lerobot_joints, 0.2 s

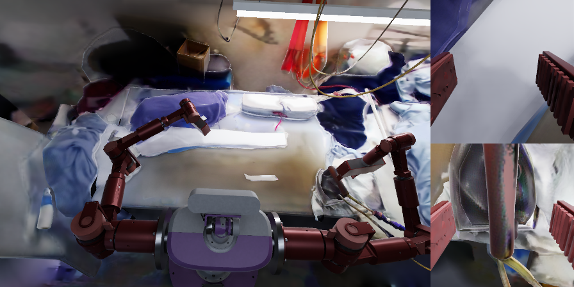R joints 154 -10 -123 -102 93 122 8, 332 -594 160, -1 0 -100, 22 -98 0, 62. L joints 17 81 -18 -72 -67 84 -15, 612 108 73, 17 -20 -97, -70 -71 2, 51. Camera -99 28 1179, 49 0 -87, 4 -100 3
{"right_j1.pos": 154.4, "right_j2.pos": -10.1, "right_j3.pos": -123.2, "right_j4.pos": -102.2, "right_j5.pos": 92.7, "right_j6.pos": 122.5, "right_j7.pos": 8.5, "right_grip.pos": 67, "left_j1.pos": 16.5, "left_j2.pos": 81.2, "left_j3.pos": -18.1, "left_j4.pos": -72.3, "left_j5.pos": -66.5, "left_j6.pos": 84.4, "left_j7.pos": -14.9, "left_grip.pos": 56}

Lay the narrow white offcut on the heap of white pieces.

{"right_j1.pos": 154.4, "right_j2.pos": -10.1, "right_j3.pos": -123.2, "right_j4.pos": -102.2, "right_j5.pos": 92.7, "right_j6.pos": 122.5, "right_j7.pos": 8.5, "right_grip.pos": 67, "left_j1.pos": 16.4, "left_j2.pos": 91.3, "left_j3.pos": -12.3, "left_j4.pos": -75.0, "left_j5.pos": -66.4, "left_j6.pos": 77.5, "left_j7.pos": -14.6, "left_grip.pos": 57}
